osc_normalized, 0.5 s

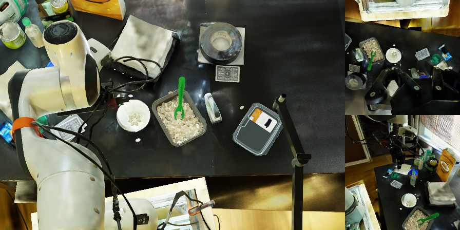R 334 -17 353, -11 0 -99, 7 100 -1, 67. Camera -74 -152 1450, 29 -6 -96, -22 -98 0

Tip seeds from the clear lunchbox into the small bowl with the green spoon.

[0.274, -0.737, -0.393, -0.009, -0.076, -0.198, -0.08]
